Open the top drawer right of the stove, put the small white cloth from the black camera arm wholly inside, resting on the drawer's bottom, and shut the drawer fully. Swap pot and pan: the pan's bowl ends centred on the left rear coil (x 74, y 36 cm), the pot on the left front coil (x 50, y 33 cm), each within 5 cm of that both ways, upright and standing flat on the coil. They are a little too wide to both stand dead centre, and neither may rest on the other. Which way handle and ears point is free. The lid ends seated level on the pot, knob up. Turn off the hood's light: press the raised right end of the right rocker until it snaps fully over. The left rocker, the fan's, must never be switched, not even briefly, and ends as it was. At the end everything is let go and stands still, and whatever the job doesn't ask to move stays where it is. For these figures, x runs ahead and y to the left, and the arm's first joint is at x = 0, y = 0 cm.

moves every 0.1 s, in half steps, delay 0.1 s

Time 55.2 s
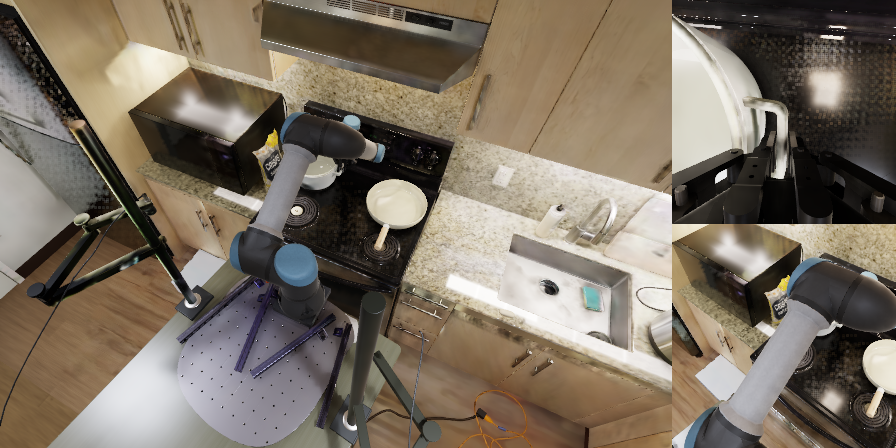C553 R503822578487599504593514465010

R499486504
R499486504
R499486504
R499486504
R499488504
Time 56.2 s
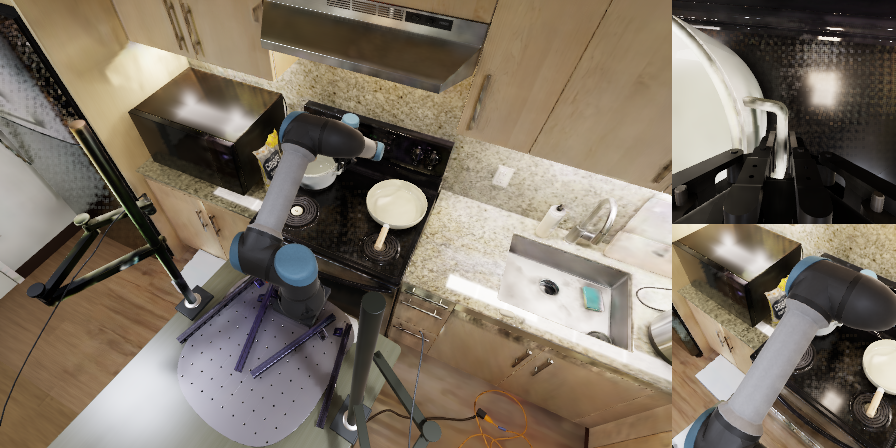C553 R503820578488599504593513465010

hold
R498502495500502500490
R496502490500506500490
R487502473500514500490
R482502458500522500490
R470502434500532500490
R461504415500542500490
R450504398500550500490
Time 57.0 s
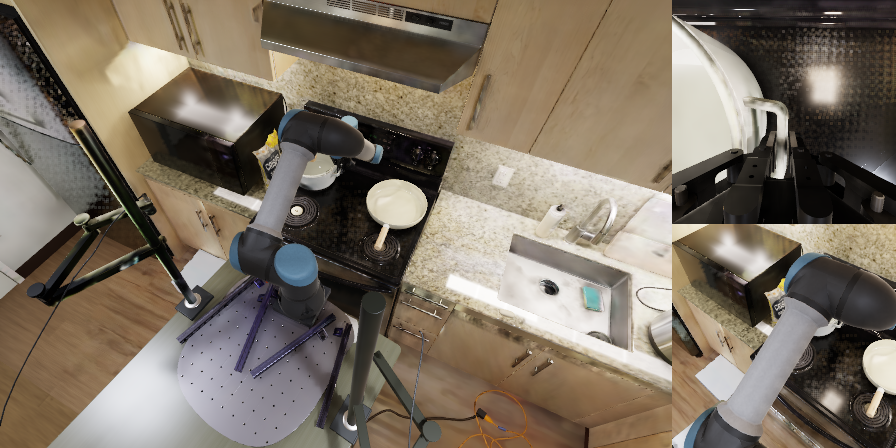C553 R501820574489599505590513457010

R442504386500556500490
R434502381500560500490
R427502376498562499490
R422502378498564499490
R417502378498564499490
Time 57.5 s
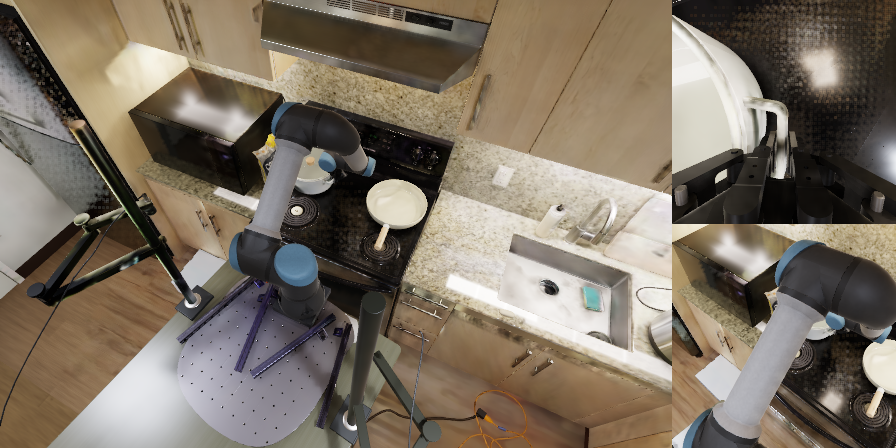C553 R493820558491599509574513434010

R414502381500562500490
R413500383500562500490
R410500386500560500490
R406500389500560500490
R406500391500560500490
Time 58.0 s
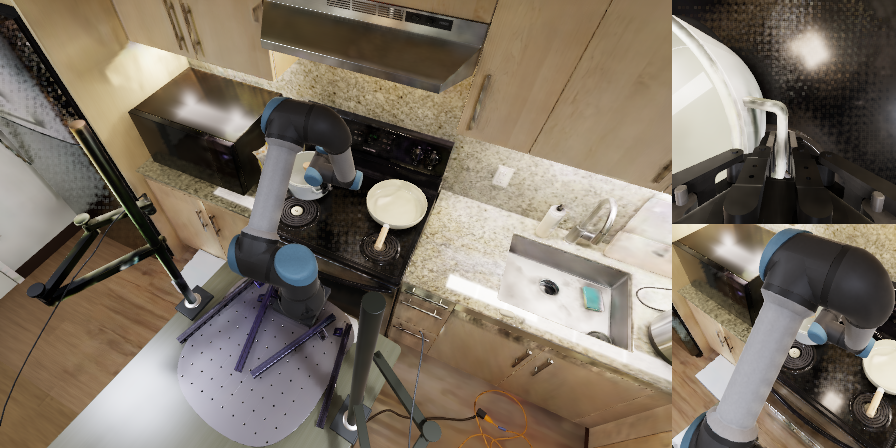C553 R480820540494599511548513413010

R403500392500558500490
R403502392500556500490
R403502392500554500490
R405502393500552500490
R406500391500550500490
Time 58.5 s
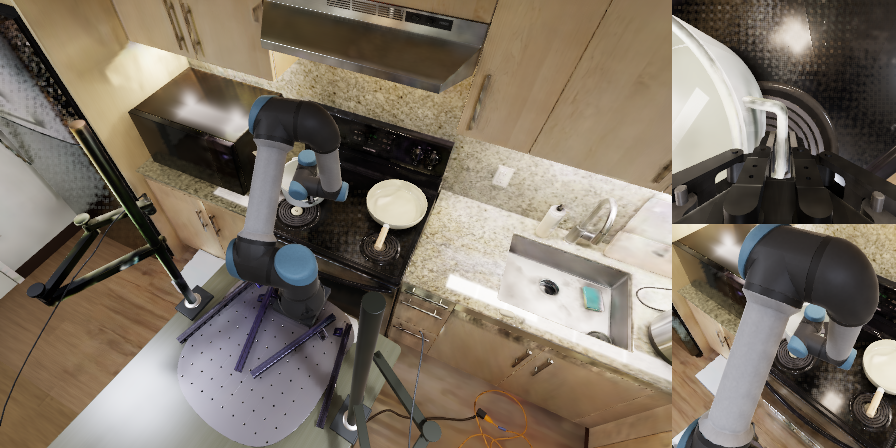C553 R465820525497599512521513403010

R408500390500546500490
R409500388500544500490
R412500385500540500490
R415502384498536499490
R421502384498532499490
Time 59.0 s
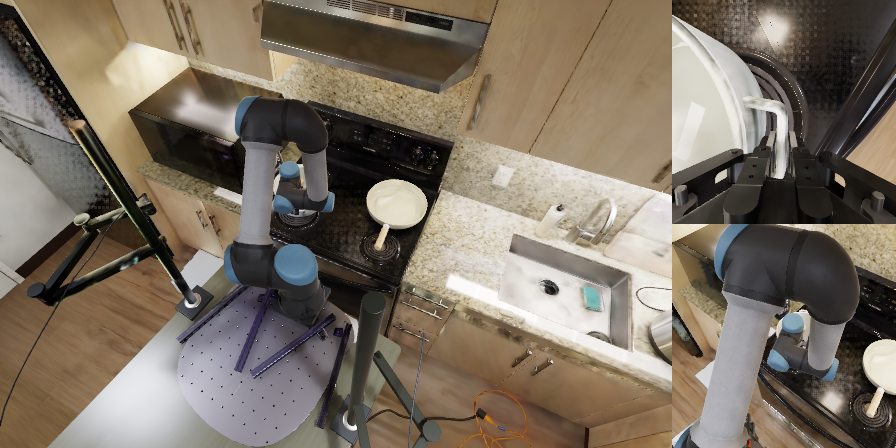C553 R451820508500599513497513401010

R425502386498528499490
R436502397500522500490
R447502407500518500490
R463508431503512499490
R476514452505508498490
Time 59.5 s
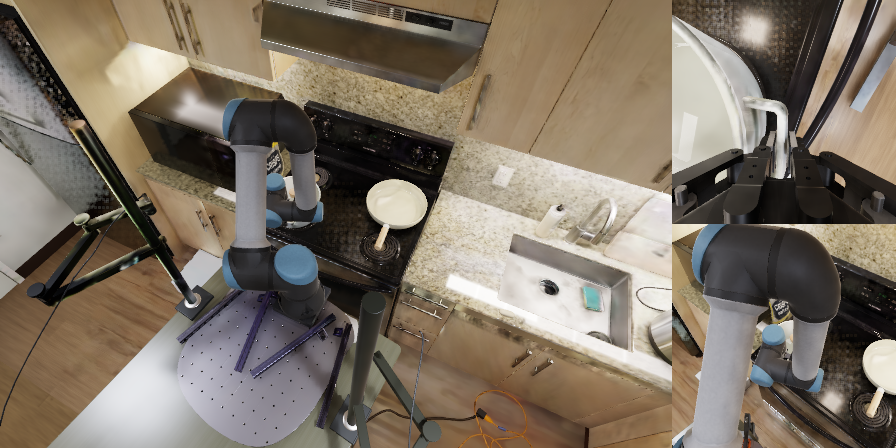C553 R441820493502599513483513402010

R486514471505504498490
R494514483
R498510488
R499508491
R500508494
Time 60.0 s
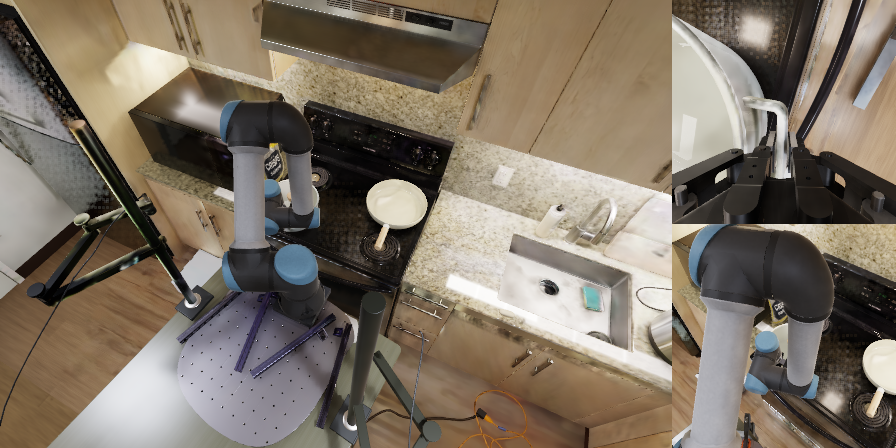C553 R438821489503599516480516403010

R500508494
R500508494
R500506494
R500504496
hold
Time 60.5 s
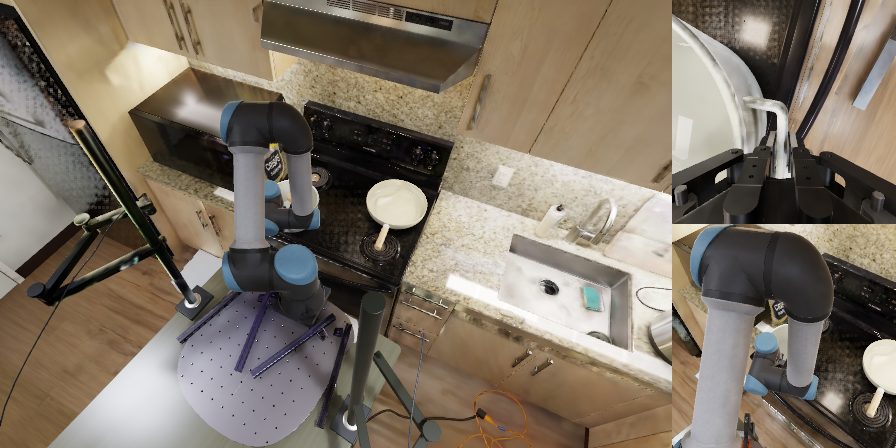C553 R438822488503599515481516403010

hold
hold
R499500497500500500514
R499500497500500500507
R500488496500500500507
R500474496500500500507
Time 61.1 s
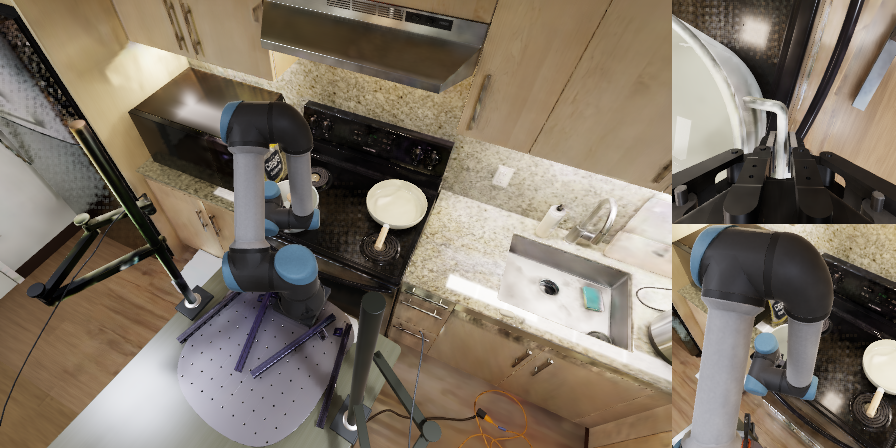C553 R438822488503599515481516403013

R507450494
R516428493
R551408492500500500521
R585396493502498501521
R633414502504494501521
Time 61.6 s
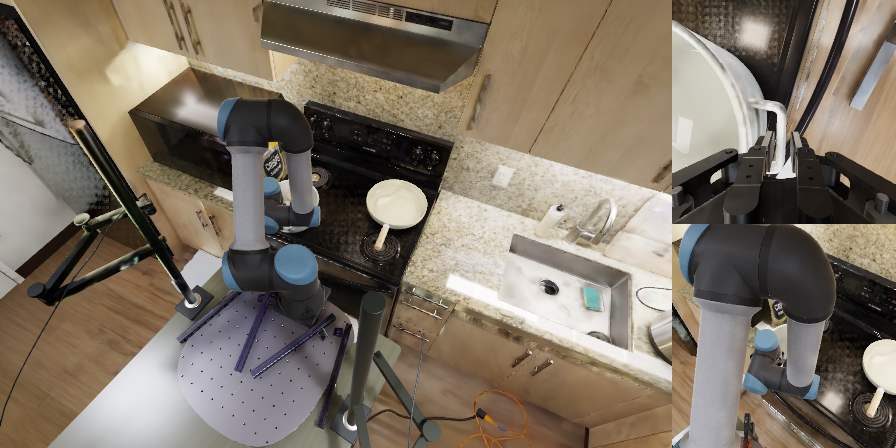C553 R440814486503599515480515403017

R673436509506490500521
R702456516509486499508
R720472521509484499500
R729480525511482500500
R735488525511482500500
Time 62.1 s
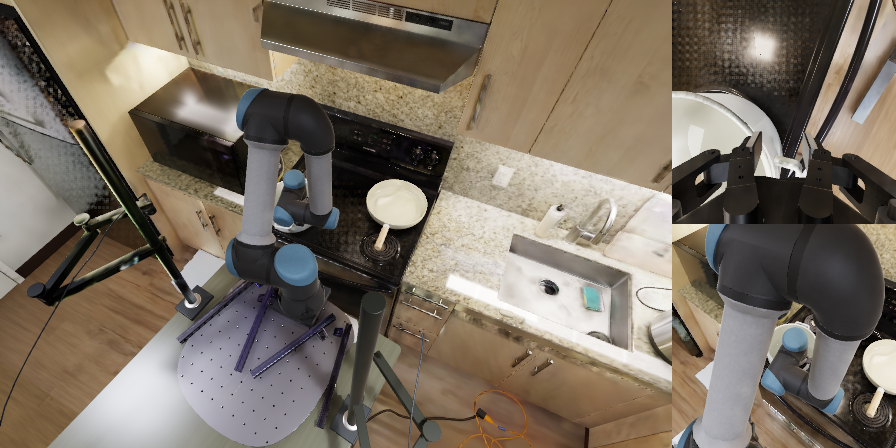C553 R465806488502598517485517403038

R737496526511482500500
R740502525512482498500
R738512524512482498500
R739522522512482498500
R738532520512482498500
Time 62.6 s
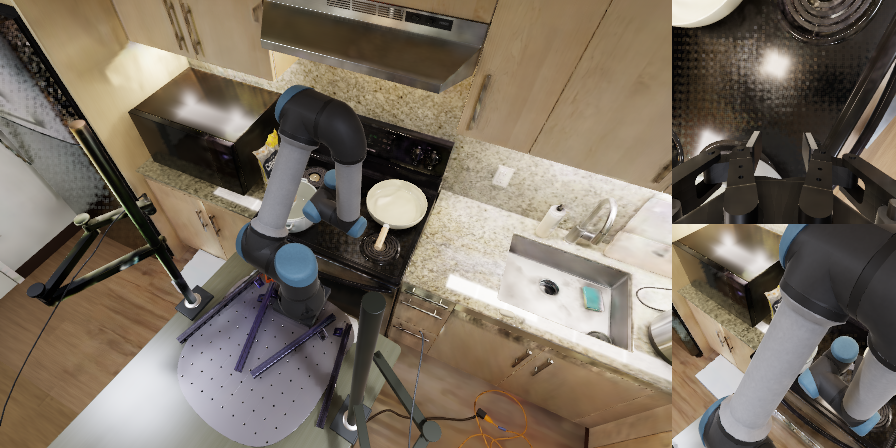C553 R500806492500597522494522403038

R736540519511482500500
R735550517511482500500
R735556517511482500500
R733560516511482500500
R733564516512482498500
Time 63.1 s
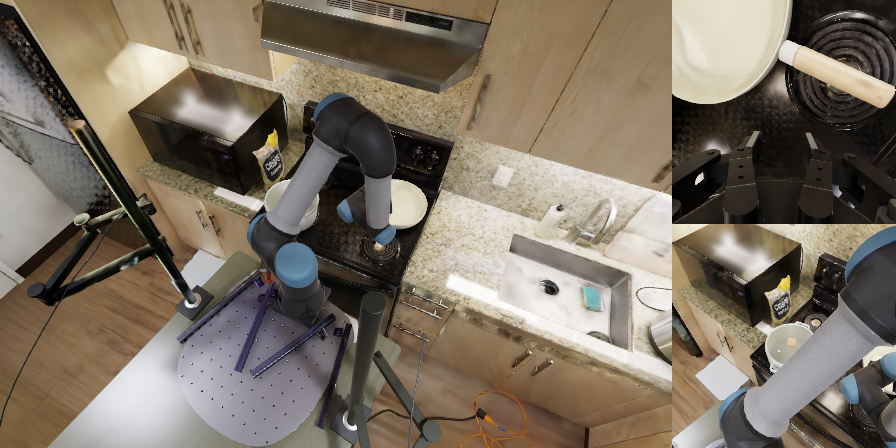C553 R534812495498596527503527404038

R718562514509482499500
R706558514509484499500
R666546511507486499500
R631536507507490499500
R587522505504492500500
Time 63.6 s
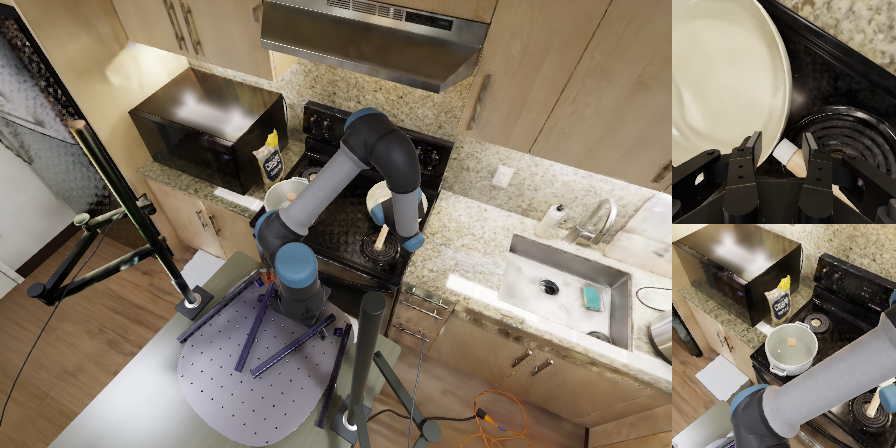C553 R565821497496595531511532406038

R553512502
R530506501
R517502500
R511500500
R507500499
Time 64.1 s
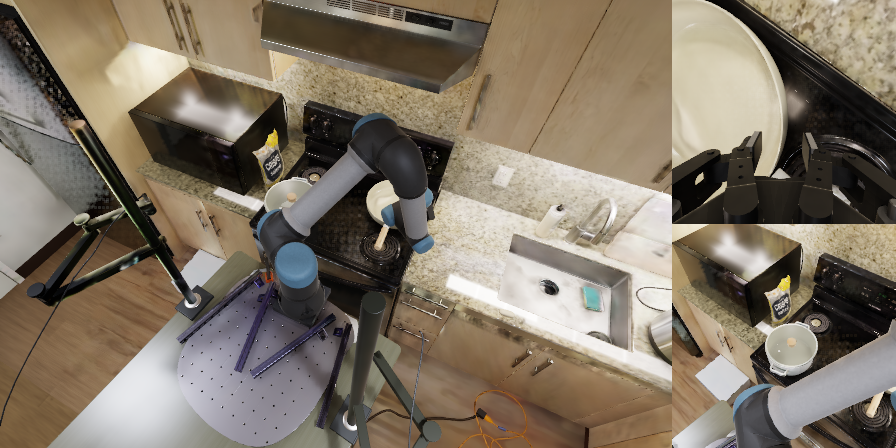C553 R573823497495594533513533407038

R504500500
hold
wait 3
R497510503
R498522506503502499500
R497544512
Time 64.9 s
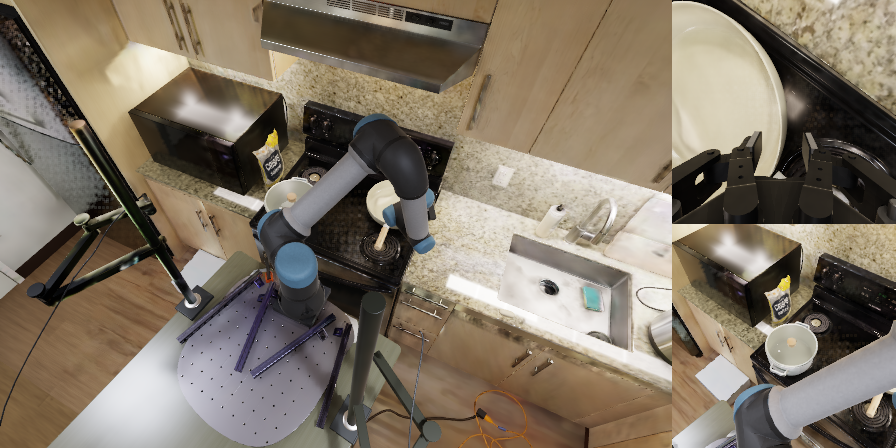C553 R574824497495594533514533407038

R497564518
R497574525
R496580526
R496572526
R497564525
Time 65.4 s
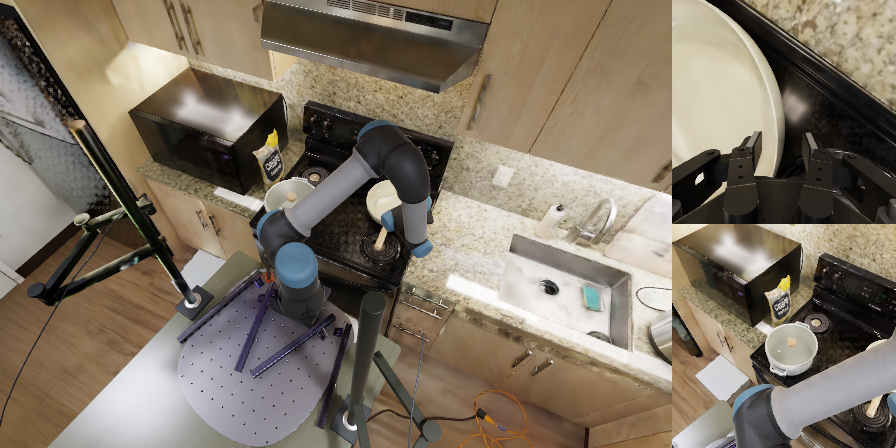C553 R573832500496594534513534407038

R497544518
R497528512
R499516508500500500462
R499508504500500500462
R499504504500500500462
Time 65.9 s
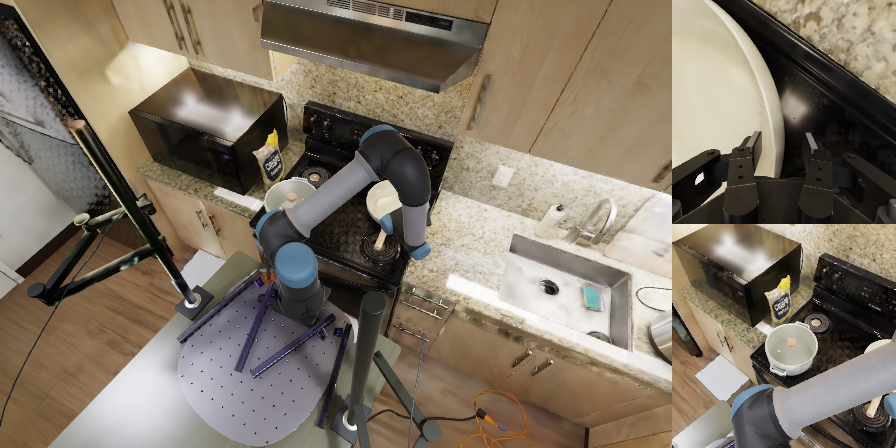C553 R573839502495594534513534407038

hold
R499500502501500498476
R500498500500500500490
R500500500
hold
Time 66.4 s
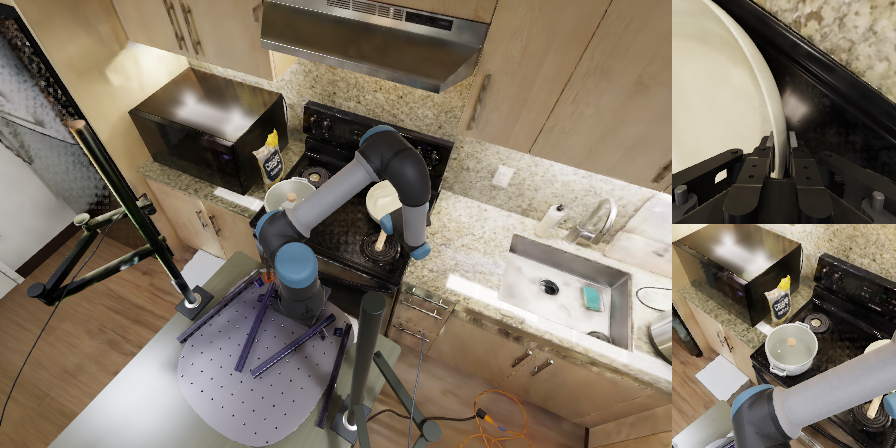C553 R573839502496594534513534407010

R500500500500500500514
hold
R500488500502500501490
R501474498502500501490
R501462498504500501483
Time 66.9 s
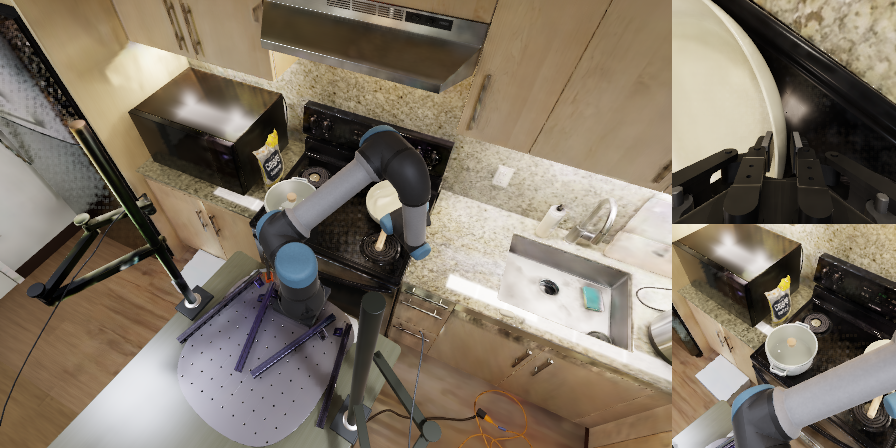C553 R573839502495594534514535407020

R501452498504500501476
R503458499504500501489
R504466500502500501490
R504474500502500501490
R504480500
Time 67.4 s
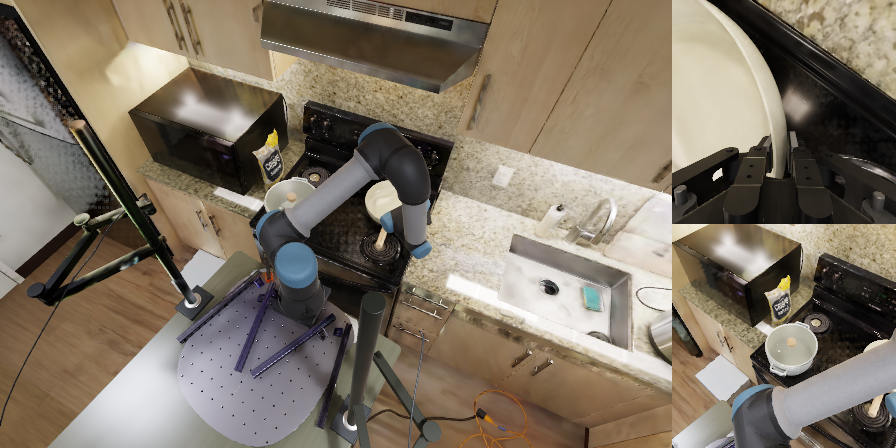C553 R572835502494594535513535407011

R504484500
R506486502
R506488502
R504490501
R504494501
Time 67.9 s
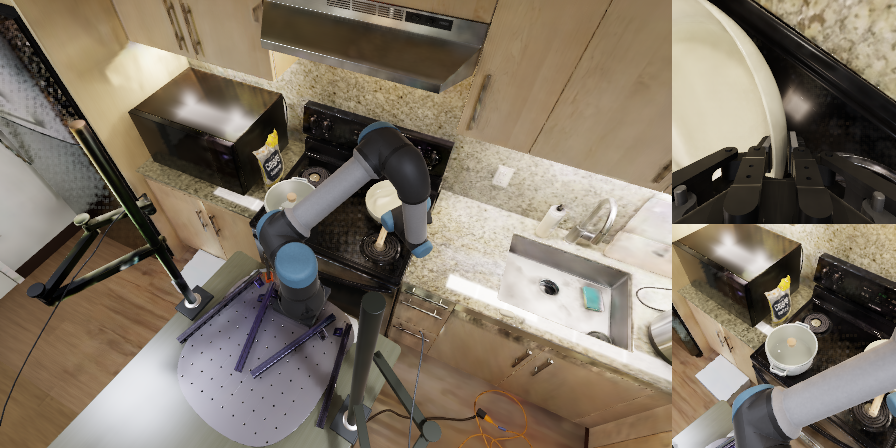C553 R573834502494593535513536407011

hold
hold
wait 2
R493504508500496500490
R490504515500492500490
R474504539500480500490
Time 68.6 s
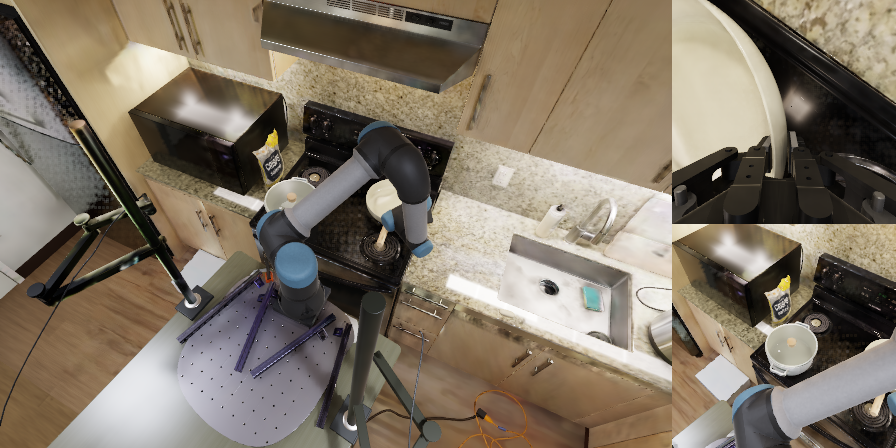C553 R573833502494593536513536408011

R459506559500472500490
R438508591500456500490
R421510617500444500490
R406510639500434500490
R395512654500426500490
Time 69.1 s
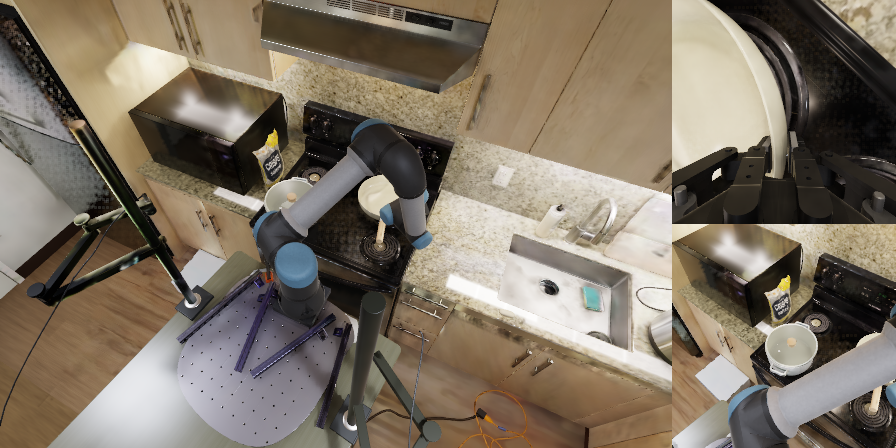C553 R567833512489593534529536411011

R387512659500424500490
R381512661500424500490
R377512656500428500490
R373512651499434502490
R368512641497442501490
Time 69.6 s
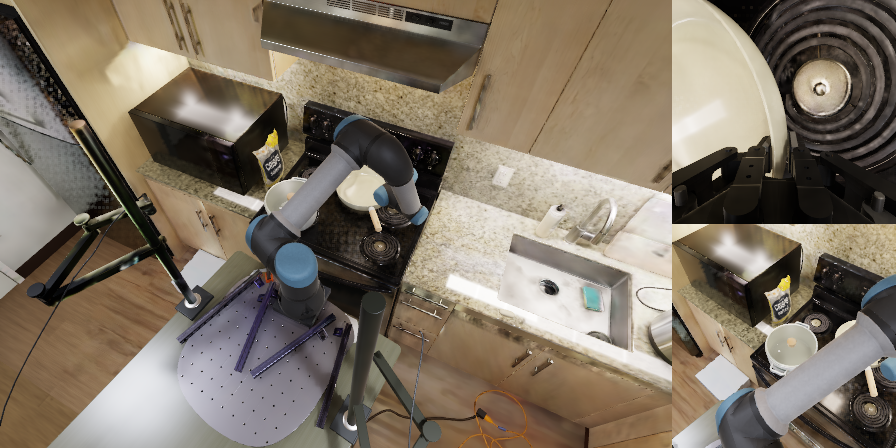C553 R551834536477593528560536428011

R363512632497448501490
R360512623497456501490
R357512615500462500490
R356512606500468500490
R355512599500472500490
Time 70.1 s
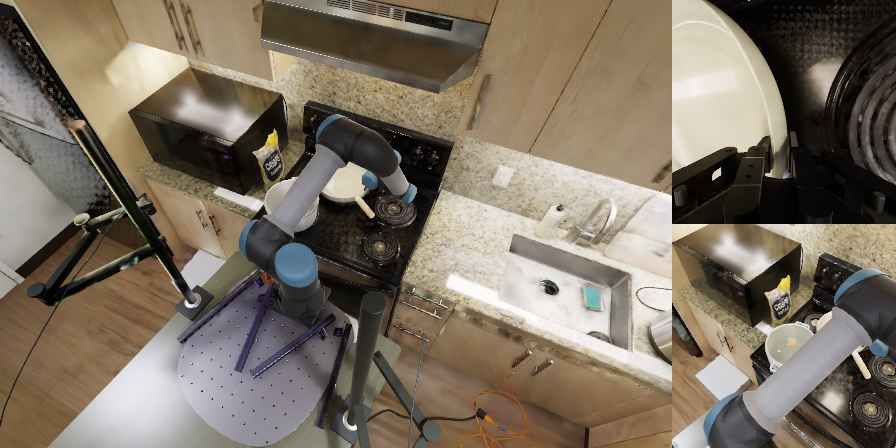C553 R532834556471593521576536446011

R354512595500476500490
R353512592497478501490
R366518582497482501490
R378522574497484501490
R407530553497490501490
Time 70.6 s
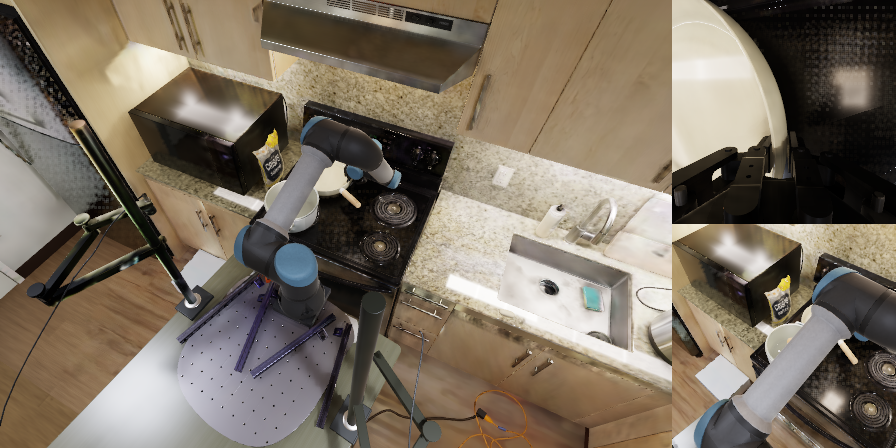C553 R512835570468593517583536457011

R431536537497494501490
R455532521
R473526509
R484520502
R490516498
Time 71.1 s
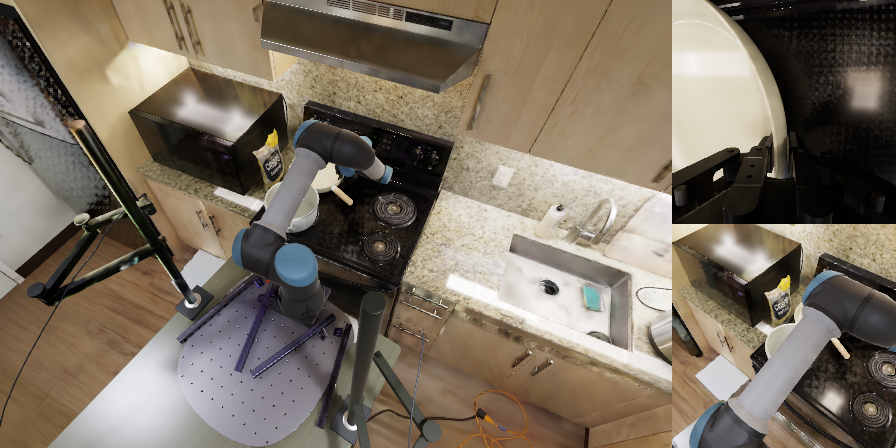C553 R502838576467593516584536460010

R493514497
R493512495
R493512495
R495510496
R495510496
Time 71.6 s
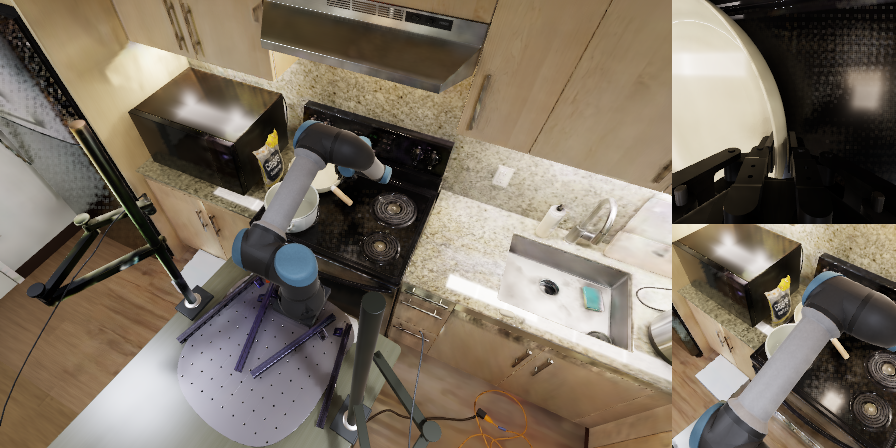C553 R502838577467593516584536460010

R496510494
R496508494
R496508494498500499524
R496508494498500499524
R496508494498500499524
R496508494500500500524
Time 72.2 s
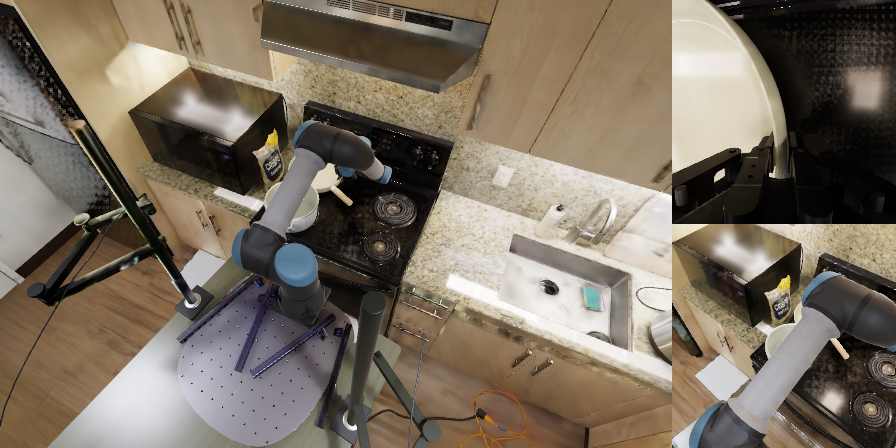C553 R502838577468593516584536459015

R498508495500500500515
R498508495
R500506496
R500504496
hold
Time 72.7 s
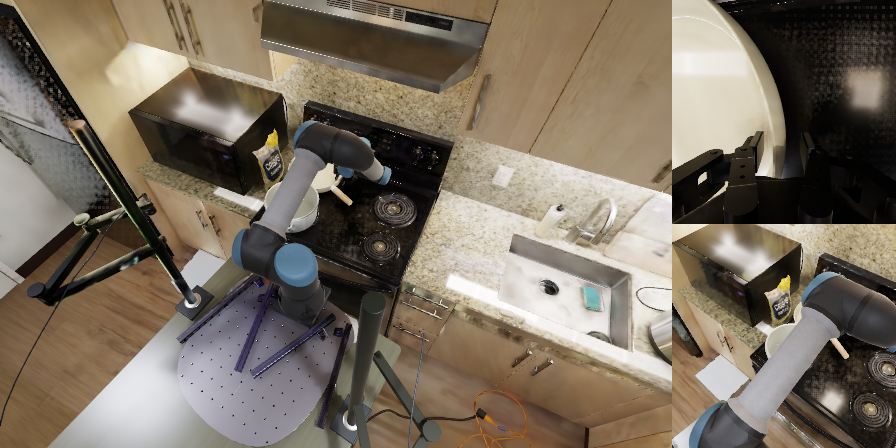C553 R501839576468593516584536459034

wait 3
R506486500
R512472498
R520442493
R530410489
R533376470
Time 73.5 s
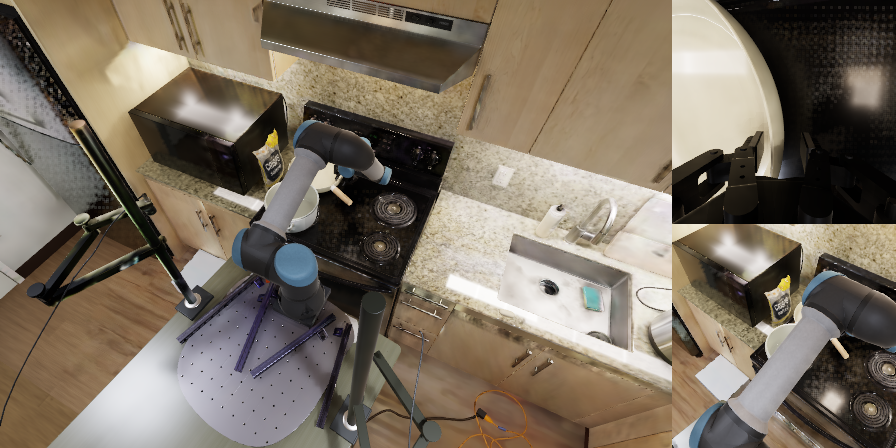C553 R502838575467593515584536459034

R534350453505502498500
R526330429509502495500
R519316411513504494500
R517306399516504491500
R515300394520504493500
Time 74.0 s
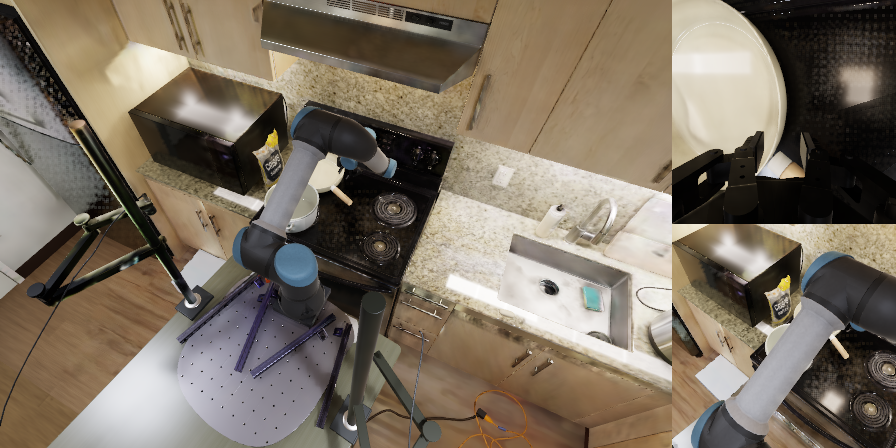C553 R506817567469593518584536459034

R516294395523504492500
R518292395525504491500
R518292397528504490500
R518292397531504487500
R518292397534504486500
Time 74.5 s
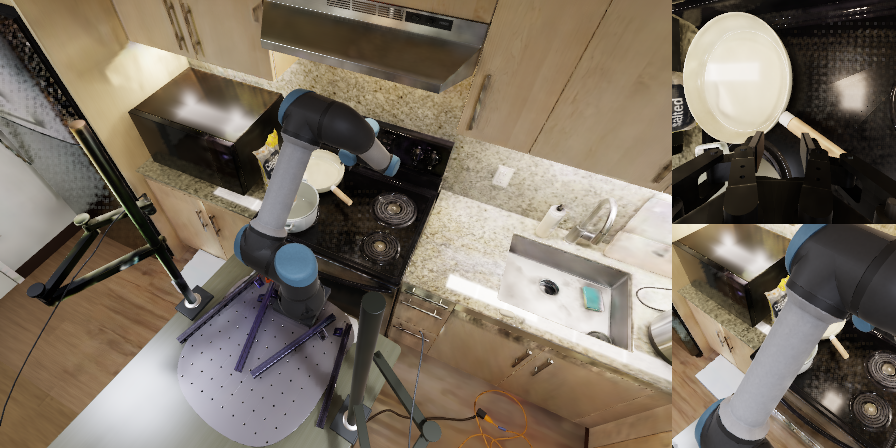C553 R508787551473592529584537461034

R518292397536506484500
R519292398538506481500
R519292398540508480500
R521292399542508476466
R520292400545510475466
